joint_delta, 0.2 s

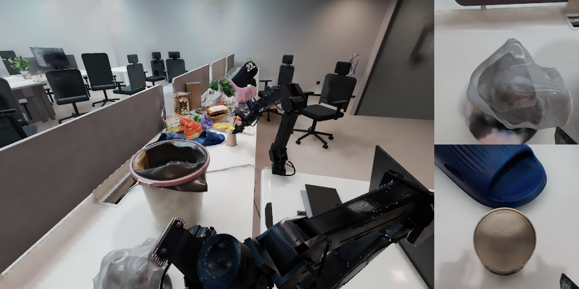R joints -57 77 47 -25 -28 -32, 245 -542 114, 63 -18 -75, -29 -96 -1, 87. L joints 32 45 42 -28 33 19, 281 362 222, 87 -9 -48, -10 -99 1, 87. Camera 148 523 599, 18 -86 -49, -98 -21 0

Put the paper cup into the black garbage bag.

R510531494542507511499 L498502504494503502501
